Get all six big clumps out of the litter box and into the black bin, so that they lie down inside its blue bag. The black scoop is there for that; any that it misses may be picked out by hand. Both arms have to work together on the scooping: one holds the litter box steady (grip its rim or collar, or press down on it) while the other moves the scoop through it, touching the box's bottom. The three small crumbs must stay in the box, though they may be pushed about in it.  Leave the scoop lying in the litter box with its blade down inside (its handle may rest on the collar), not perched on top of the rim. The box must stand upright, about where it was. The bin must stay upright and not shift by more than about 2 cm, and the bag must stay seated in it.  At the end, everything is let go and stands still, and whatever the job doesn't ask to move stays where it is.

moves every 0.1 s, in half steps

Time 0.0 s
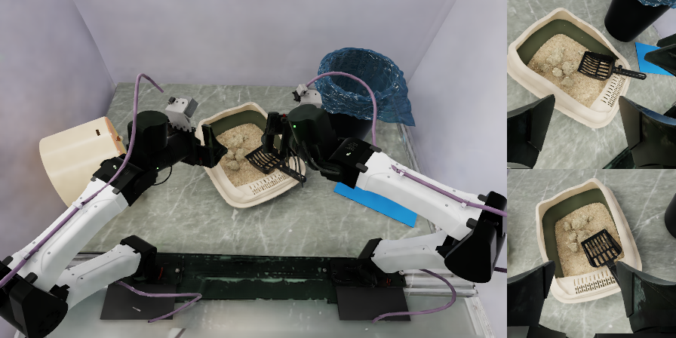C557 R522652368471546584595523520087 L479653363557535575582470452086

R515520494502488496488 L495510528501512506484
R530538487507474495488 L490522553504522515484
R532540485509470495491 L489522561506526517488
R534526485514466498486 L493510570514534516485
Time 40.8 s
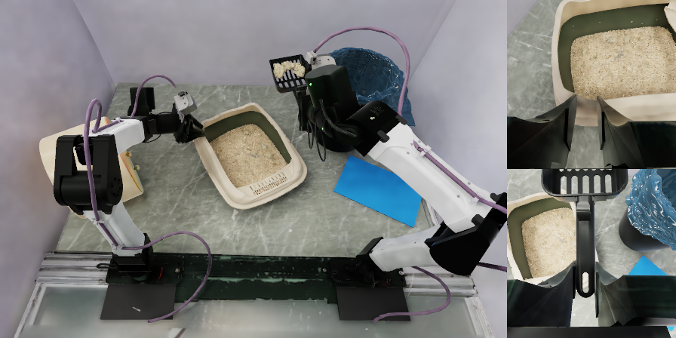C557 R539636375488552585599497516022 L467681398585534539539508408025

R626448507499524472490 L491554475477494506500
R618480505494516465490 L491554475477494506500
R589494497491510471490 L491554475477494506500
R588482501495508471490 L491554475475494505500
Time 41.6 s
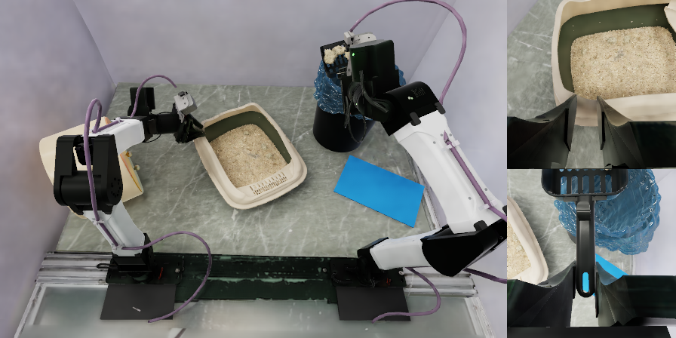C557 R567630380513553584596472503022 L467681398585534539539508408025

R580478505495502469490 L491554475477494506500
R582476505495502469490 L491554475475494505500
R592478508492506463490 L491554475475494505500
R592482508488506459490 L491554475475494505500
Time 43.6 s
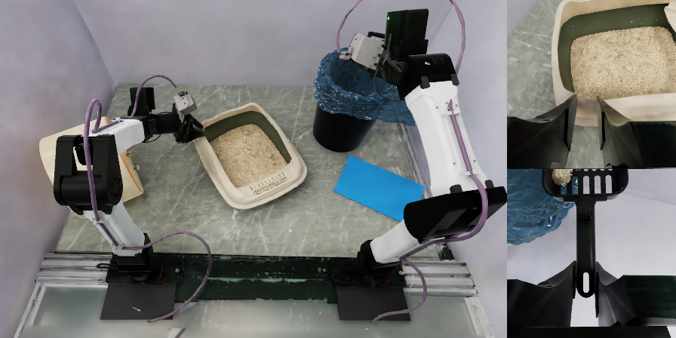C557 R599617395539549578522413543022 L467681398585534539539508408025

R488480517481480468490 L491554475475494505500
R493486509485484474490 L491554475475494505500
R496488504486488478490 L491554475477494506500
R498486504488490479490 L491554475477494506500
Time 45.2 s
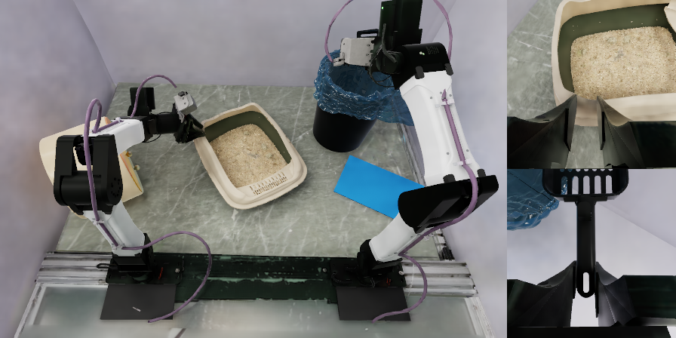C557 R596611402538547580501413550022 L467681398585534539539508408025

R504518484554578631490 L491554475477494506500
R504520482554580634490 L491554475475494505500
R506520481554580636490 L491554475475494505500
R506518483556580637490 L491554475475494505500
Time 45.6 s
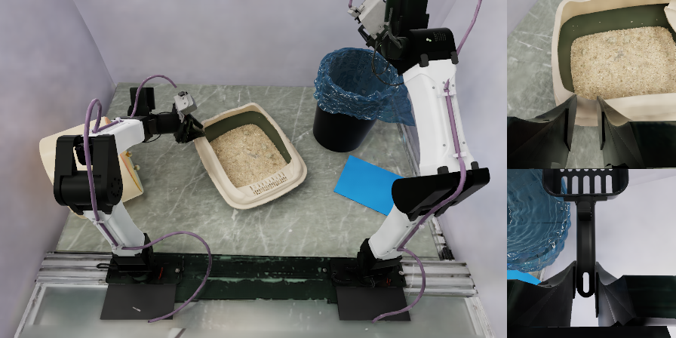C557 R596611402539546580563423513022 L467681398585534539539508408025

R502520484556578639490 L491554475477494506500
R496522485539556603490 L491554475477494506500
R493518489523536569490 L491554475477494506500
R491516493508518539490 L491554475475494505500
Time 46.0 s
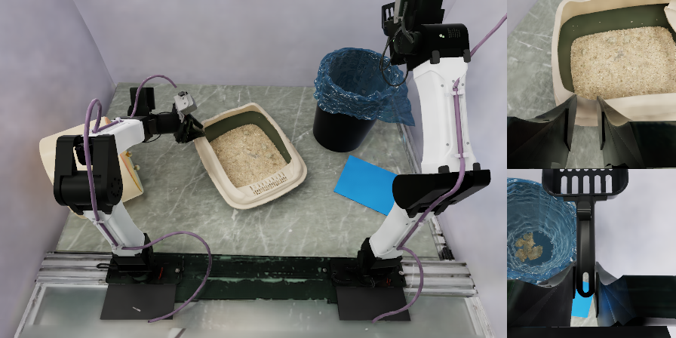C557 R597612401540548578589458480022 L467681398585534539539508408025

R495510491501508524490 L491554475475494505500
R497508492500504516490 L491554475475494505500
R499508492499502512490 L491554475477494506500
R501506492499502508490 L491554475477494506500
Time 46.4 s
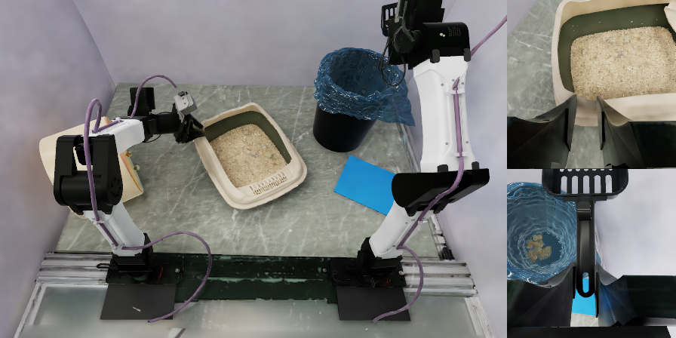C557 R595614401538550578591465477022 L467681398585534539539508408025

R503502492 L491554475477494506500
R503498494 L491554475475494505500
R502496496 L491554475475494505500
R502494496 L491554475475494505500
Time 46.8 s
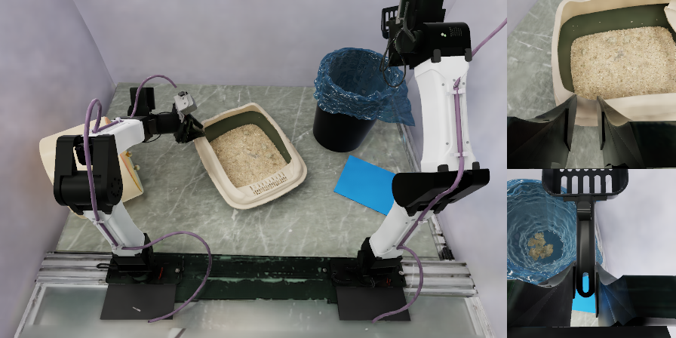C557 R596615400538551577592467477022 L467681398585534539539508408025

R502494498 L491554475477494506500
R500494498 L491554475477494506500
R500494498 L491554475477494506500
R500494498 L491554475475494505500
R500494498 L491554475475494505500
R500494498 L491554475475494505500
R500494498 L491554475477494506500
R500494498 L491554475477494506500
R500494498 L491554475477494506500
R502496498 L491554475475494505500
L491554475475494505500
L491554475475494505500
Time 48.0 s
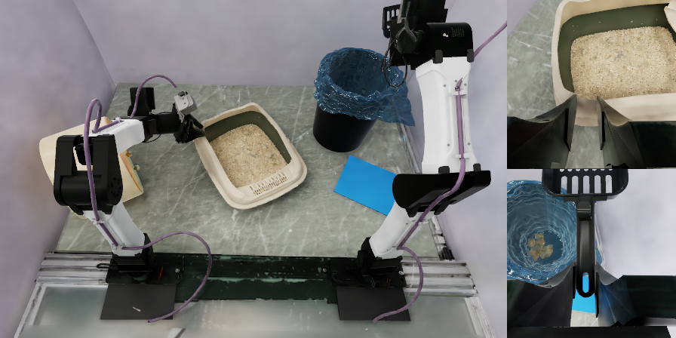C557 R596614399538551578592467477022 L467681398585534539539508408025

L491554475477494506500
R500502504 L491554475477494506500
R500504504 L491554475477494506500
R473508493498494502490 L491554475475494505500
R446514480496488504490 L491554475475494505500
R423520470493484505490 L491554475475494505500
R431516470495486506490 L491554475477494506500
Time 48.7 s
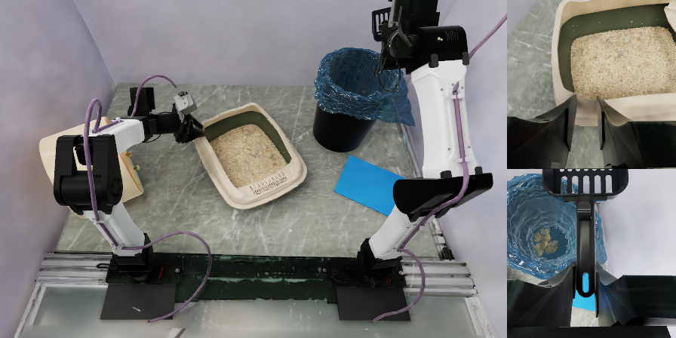C557 R589615397532552579593467484022 L467681398585534539539508408025

R431520472493488507490 L491554475477494506500
R432530475491488509490 L491554475477494506500
R416540477487484509490 L491554475475494505500
R430542478487486509490 L491554475475494505500
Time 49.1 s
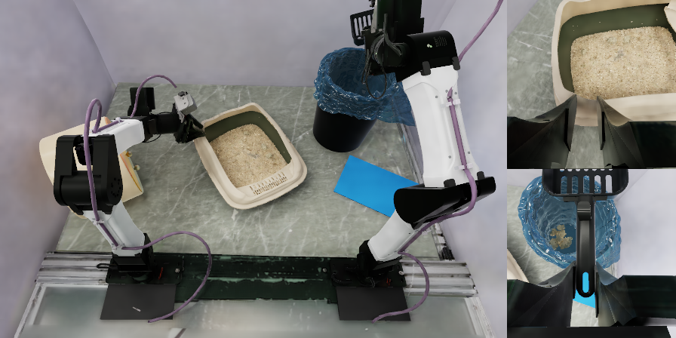C557 R578616394524553581595469493022 L467681398585534539539508408025

R430540476487486509490 L491554475475494505500
R429542472487486509490 L491554475477494506500
R413544469485480510490 L491554475477494506500
R426540474487484509490 L491554475477494506500
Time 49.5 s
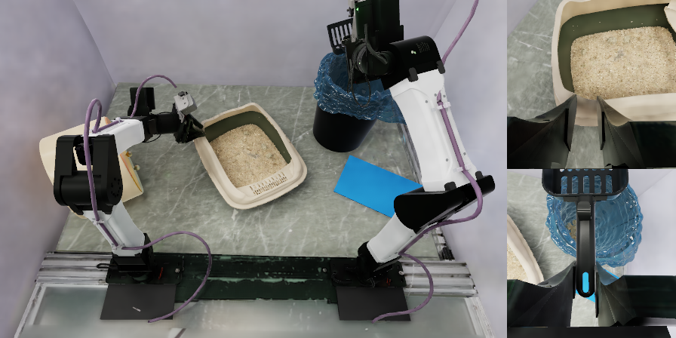C557 R567620391515556581596471502022 L467681398585534539539508408025

R431542472485484510490 L491554475475494505500
R427548470483484510490 L491554475475494505500
R413552465483480510490 L491554475475494505500
R427546468483482508490 L491554475477494506500
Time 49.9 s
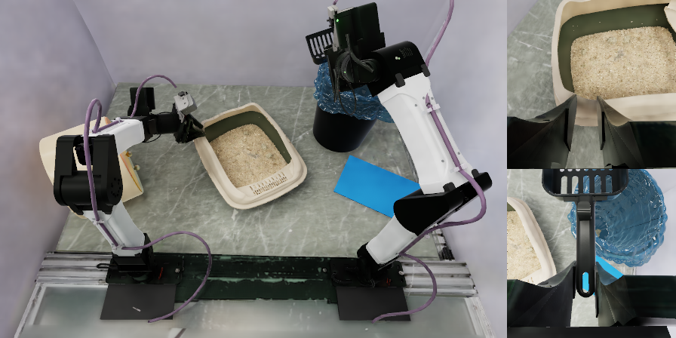C557 R556625388507560580596473512022 L467681398585534539539508408025

R429548468483482508490 L491554475477494506500
R431548468483484510490 L491554475477494506500
R418558461479480510490 L491554475475494505500
R429548468483484508490 L491554475475494505500
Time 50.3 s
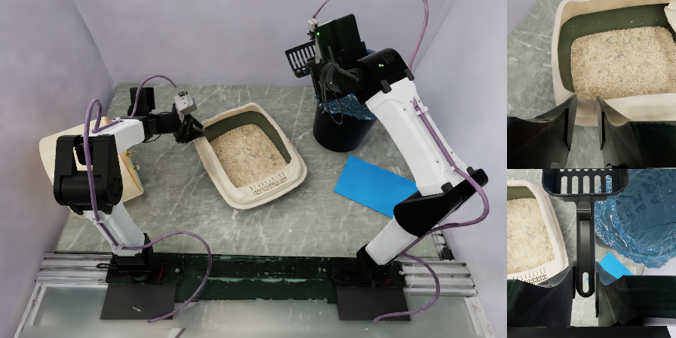C557 R547630384498565576595476522022 L467681398585534539539508408025

R429548466483484508490 L491554475475494505500
R429554466481484508490 L491554475477494506500
R418564461477482508490 L491554475477494506500
R431554468481484508490 L491554475477494506500
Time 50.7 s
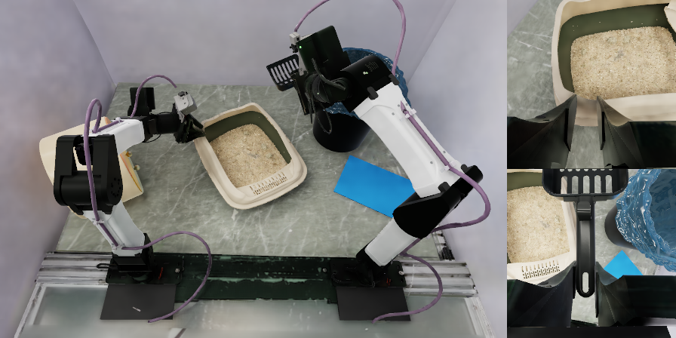C557 R538635379491569572593480531022 L467681398585534539539508408025

R431558470481486508490 L491554475475494505500
R431570470477486506490 L491554475475494505500
R419578463475484503490 L491554475475494505500
R431566470477486504490 L491554475477494506500
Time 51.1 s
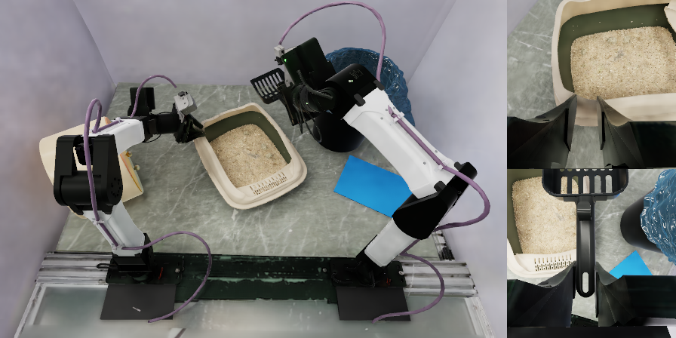C557 R529641375484573567590483540022 L467681398585534539539508408025

R433576471476486501490 L491554475477494506500
R437584471474488501490 L491554475477494506500
R429594464472486499490 L491554475475494505500
R439582469474488499490 L491554475475494505500
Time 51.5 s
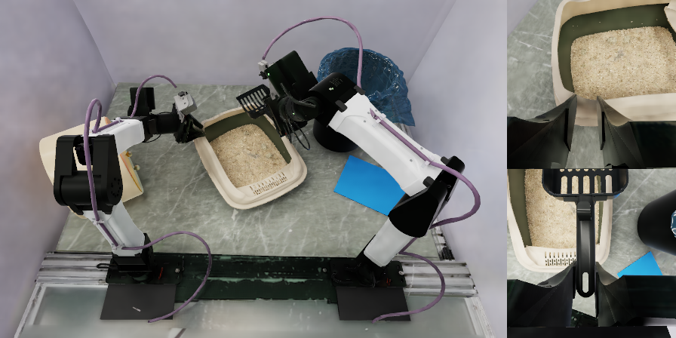C557 R522649371480578559587487547022 L467681398585534539539508408025

R443586470474488499490 L491554475475494505500
R449592470472490499490 L491554475477494506500
R445604466468488497490 L491554475477494506500
R453590471472490497490 L491554475477494506500
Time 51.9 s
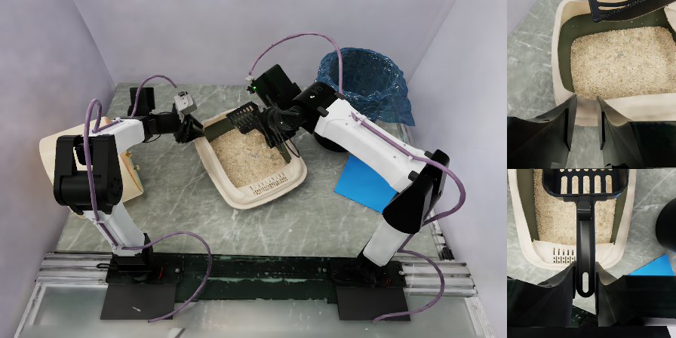C557 R516659368478583551584490553022 L467681398585534539539508408025

R465598472471492493490 L491554475475494505500
R479602474471496491490 L491554475475494505500
R485612474469498489490 L491554475475494505500
R486600476471498489490 L491554475477494506500
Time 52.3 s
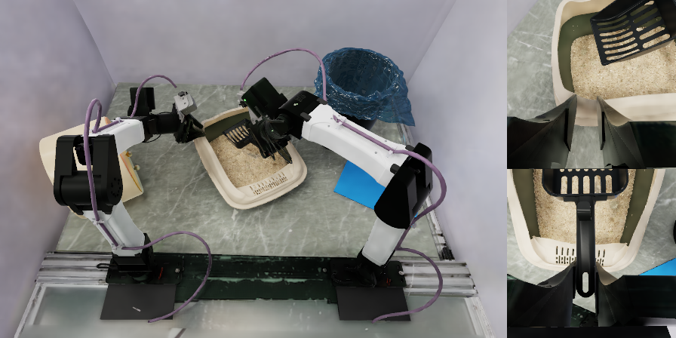C557 R514670367480588543583492556022 L467681398585534539539508408025

R490598479479498494490 L491554475477494506500
R492588481486500499490 L491554475477494506500
R494586481492500501490 L491554475475494505500
R492560485494500501490 L491554475475494505500
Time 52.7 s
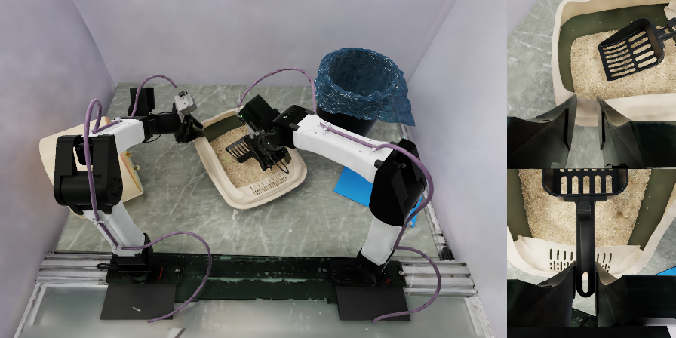C557 R514683365483591538582492557022 L467681398585534539539508408025

R487542489497502506490 L491554475475494505500
R487532491497502506490 L491554475477494506500
R491536487 L491554475477494506500
R496534483 L491554475477494506500
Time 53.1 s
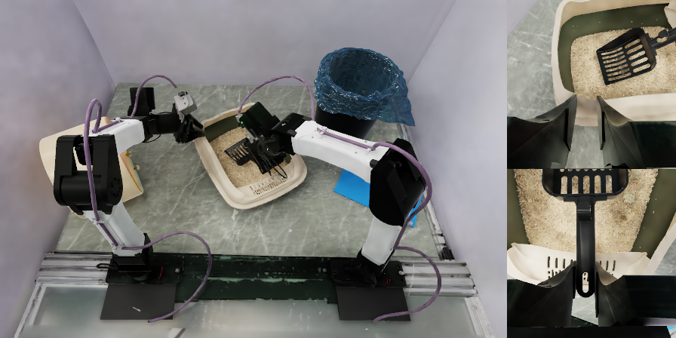C557 R513688366482590539582492556022 L467681398585534539539508408025

R494528483496500504490 L491554475475494505500
R496528481 L491554475475494505500
R496530481 L491554475475494505500
R496526481 L491554475477494506500
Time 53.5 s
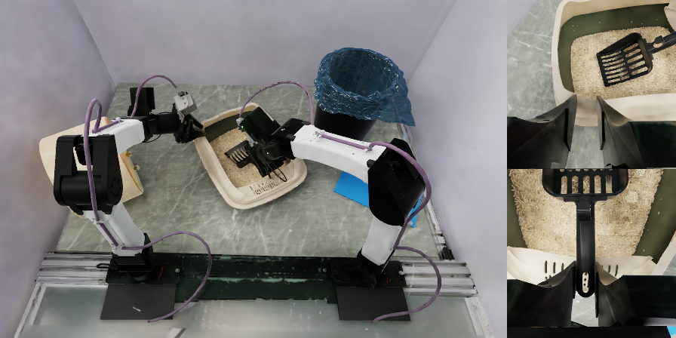C557 R513691366481590539582492556022 L467681398585534539539508408025

R496520483 L491554475477494506500
R496516481 L491554475477494506500
R496512481 L491554475475494505500
R498510480494500501490 L491554475475494505500
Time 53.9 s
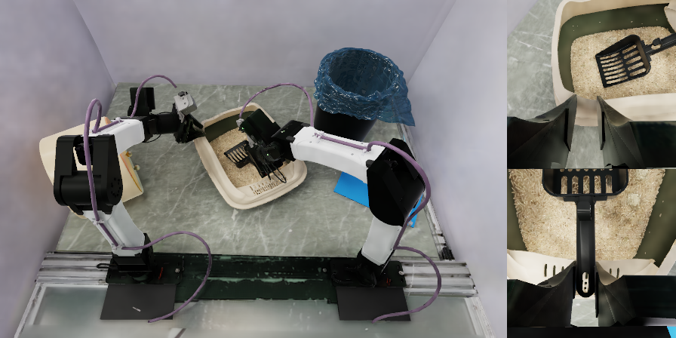C557 R513692366480589540582493556022 L467681398585534539539508408025

R498510480494500499490 L491554475475494505500
R500510478492500499490 L491554475477494506500
R500508482494500499490 L491554475477494506500
R502506484 L491554475477494506500
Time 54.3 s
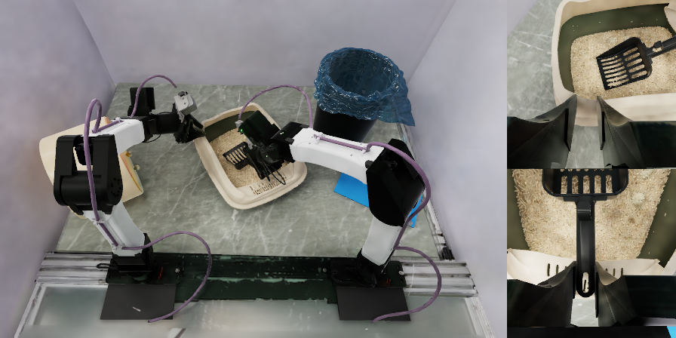C557 R512693365480590540582494556022 L467681398585534539539508408025

R505506488 L491554475475494505500
R505506490 L491554475475494505500
R505504492 L491554475475494505500
R505504494 L491554475477494506500
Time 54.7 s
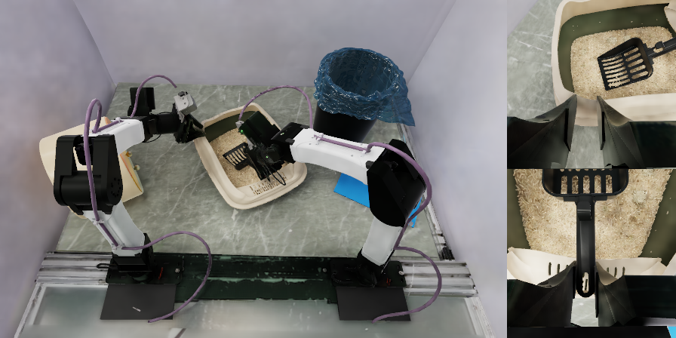C557 R512693364480590539583494556022 L467681398585534539539508408025

R505504494 L491554475477494506500
R505504494 L491554475477494506500
R505504494 L491554475475494505500
R505504494 L491554475475494505500
R505504494 L491554475475494505500
R505504494 L491554475477494506500
R504504496 L491554475477494506500
R504504498 L491554475477494506500
R504502500 L491554475475494505500
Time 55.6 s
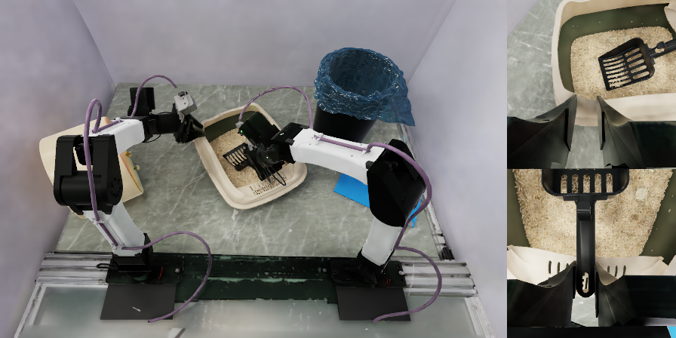C557 R513693363480590538583494556022 L467681398585534539539508408025

L491554475475494505500
L491554475475494505500
L491554475477494506500
L491554475477494506500
R502502500500500500517 L491554475477494506500
R502502500500500500517 L491554475475494505500
R502502500500500500517 L491554475475494505500
R498500504 L491554475475494505500
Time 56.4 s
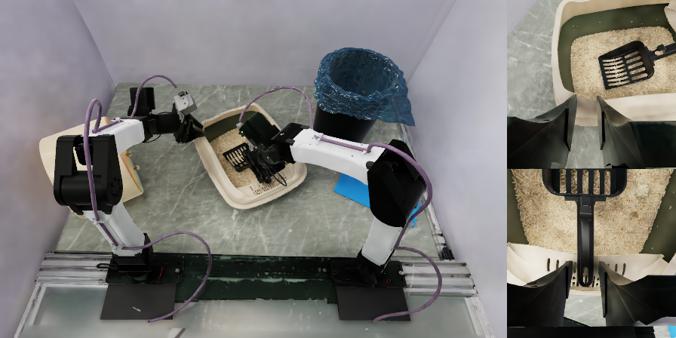C557 R513693363481591537582494556038 L467681398585534539539508408025

R497500506 L491554475477494506500
R495500506 L491554475477494506500
R497500506 L491554475477494506500
R500476500 L491532475475494505500
R503452492 L491510475475494505500
R505418487502500502511 L488472459477486506526
R506386485502500502511 L490434443477480504526
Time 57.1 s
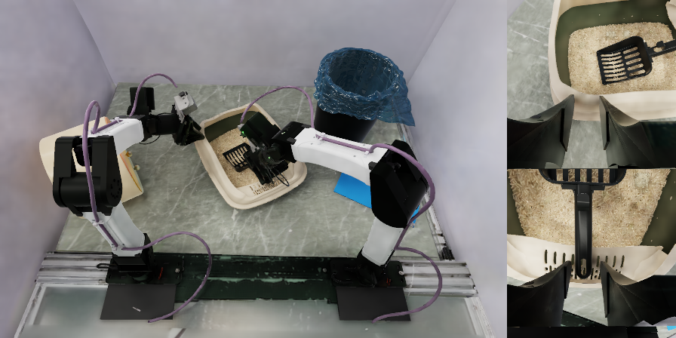C557 R515691361483592535582493557045 L465682395582540540543503410041

R497374494507500507519 L495430451488484501519
R494388495507500509512 L502440464494490497500
R499420492506500505508 L504474478494496495500
R499442490 L508498485490500495500
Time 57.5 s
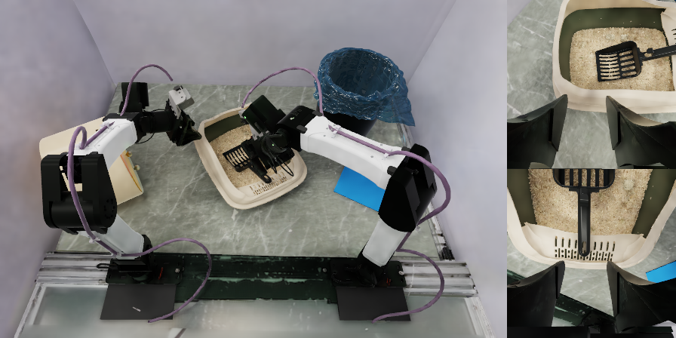C557 R516678360482591536582494557060 L464674392579542545549503413051

R497448494 L507498489492502495500
R492448499506502505500 L509494489494502495500
R490448503505502507500 L509494491
R489448505507502507500 L507492495
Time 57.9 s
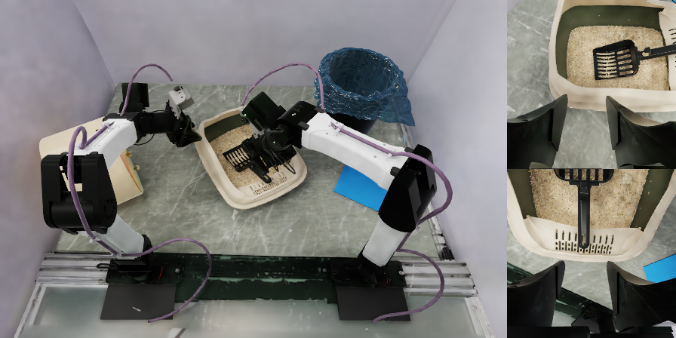C557 R517674359483592535582494557060 L464675391579543544550499413051

R487450505507502507500 L504490496
R487454505507502507500 L504490498
R487460505507502507500 L504492498
R487466505507502507500 L504490498
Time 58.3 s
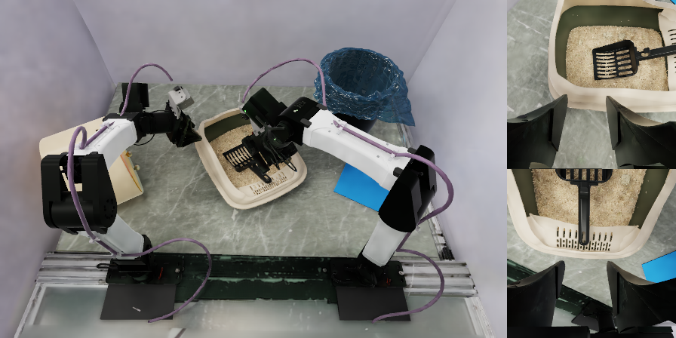C557 R517672358483592535582494557060 L464675391579543544550498413051

R487470507507502507500 L504492498
R485470506507502507500 L502492498
R485470508507502507500 L502492500
R485470508507502509500 L502494500
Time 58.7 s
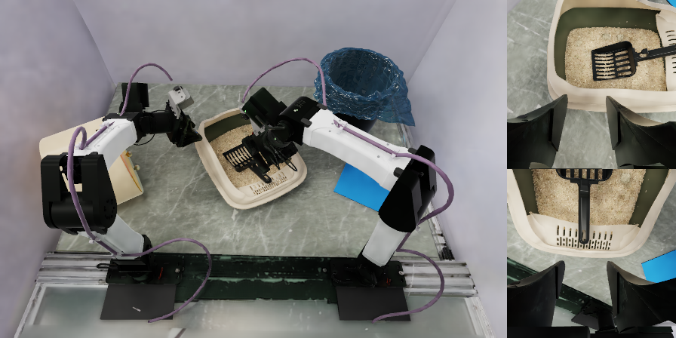C557 R516671358482592535582494557060 L464674390579542544549498413051

R485474508507502507500 L502496502
R491486507506504505500 L500496502
R496492504
R500496504
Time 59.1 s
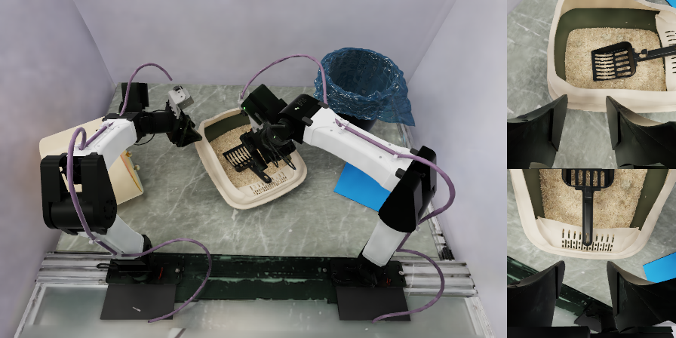C557 R515669358480591536582495557060 L464674390579542544549498413051

R501496506
R501496506
R502496504
R500496504
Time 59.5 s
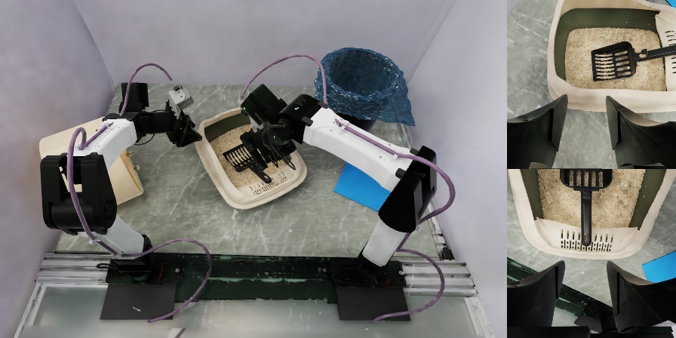C557 R515669359481591537583494556060 L464674390579542544549498413051

R500496504
R498498502
R498498502
R498498502
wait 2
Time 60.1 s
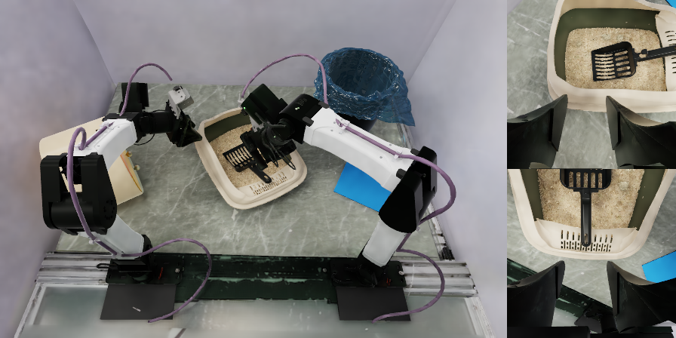C557 R515668359481590538583494556060 L464674390579542544549498413051

hold
hold
hold
hold
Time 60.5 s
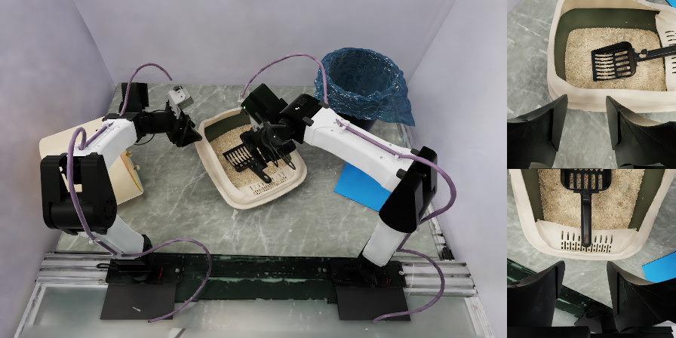C557 R515668359480590538583494556060 L464674390579542544549498413051

hold
hold
hold
hold
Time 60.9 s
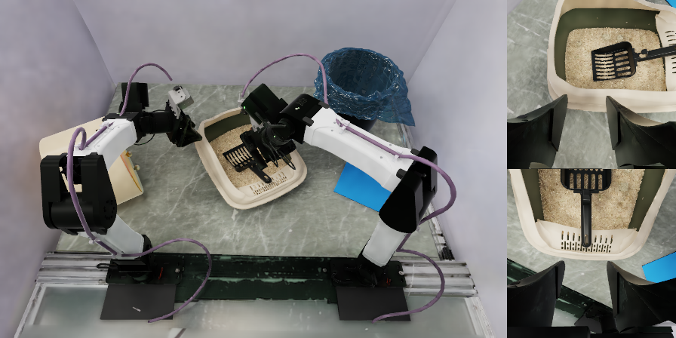C557 R515668359480590538583494556060 L464674390579542544549498413051

hold
hold
hold
hold
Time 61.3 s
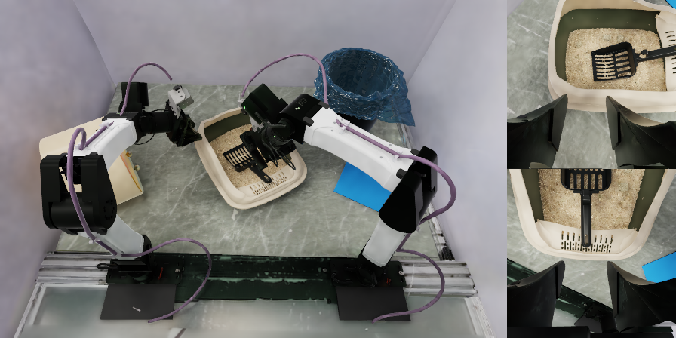C557 R515668359480590538583494556060 L464674390579542544549499413051

done
